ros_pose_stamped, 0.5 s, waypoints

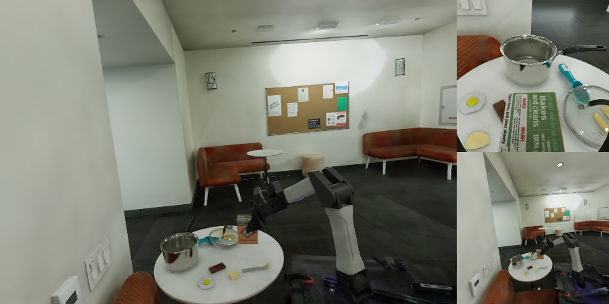R 358 -296 154, 92 6 -39, 8 -100 5, 47. Camera 209 696 647, 21 -97 -14, -98 -20 -9
pose: {position: {x: 0.3575, y: -0.2959, z: 0.1540}, orientation: {x: -0.833, y: -0.050, z: -0.552, w: 0.000}}
gripper: {position: 0.0475}

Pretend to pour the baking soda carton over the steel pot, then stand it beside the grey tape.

pose: {position: {x: 0.3345, y: -0.2813, z: 0.0983}, orientation: {x: -0.848, y: -0.044, z: -0.527, w: 0.047}}
gripper: {position: 0.0296}
